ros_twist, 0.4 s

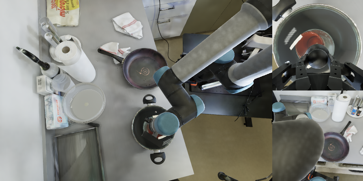R 414 269 159, 0 0 -100, 70 -71 0, 43. Camera 523 262 919, -7 -27 -96, -97 24 1

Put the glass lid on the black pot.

twist: {linear: {x: 0.000, y: 0.000, z: 0.000}, angular: {x: 0.00, y: 0.00, z: 0.02}}
gripper: {position: 0.083}
